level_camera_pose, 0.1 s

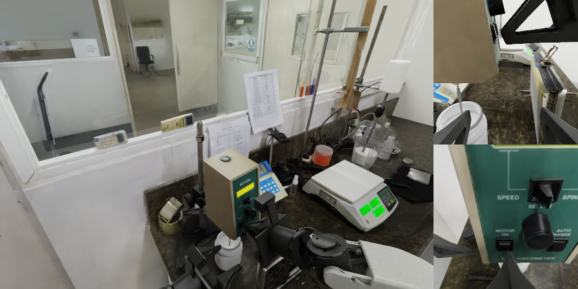R 80 445 373, -56 45 69, 78 0 63, 0. L 24 513 339, 78 0 63, 63 0 -78, 67. Base. Camera 690, 0 48 88, 100 0 0
R520611343444545569578500563000 L506628335578500563563500422067 B500500500

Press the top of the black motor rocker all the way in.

R519611343444545569578500563000 L506628335578500563563500422068
